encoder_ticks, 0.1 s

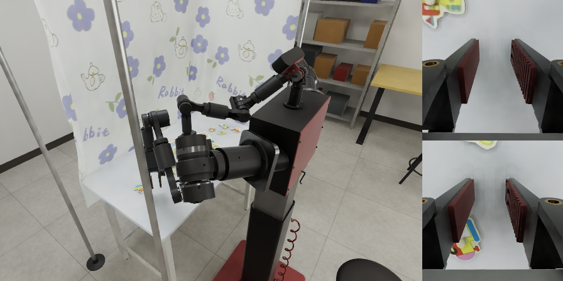R joints -34 106 78 -63 15 108 53, 396 39 41, -1 1 -100, -6 -100 -1, 31. L joints 35 114 -98 -86 9 131 10, 435 240 62, 1 -1 -100, -64 -77 0, 31. Camera -304 806 931, 49 -67 -56, -81 -59 0
1659,3255,2935,1336,2216,3274,2648,31,2444,3343,928,1069,2151,3537,2158,31

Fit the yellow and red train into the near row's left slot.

1678,3312,2832,1338,2250,3272,2593,32,2444,3343,928,1069,2151,3537,2158,32
